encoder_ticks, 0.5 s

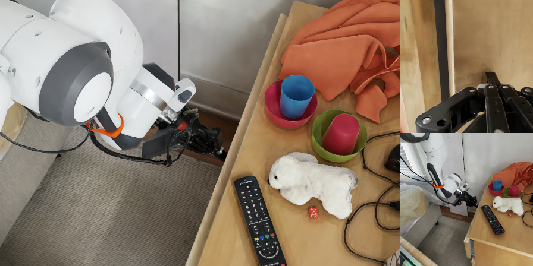R joints -5 54 5 -104 -87 128 61, 596 -158 -88, 14 -75 -64, -12 63 -76, 1. Camera 61 -418 948, 46 28 -84, 52 -85 0
1985,2662,2102,868,1063,3506,2746,1

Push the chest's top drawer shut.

1969,2668,2088,887,1045,3531,2724,0
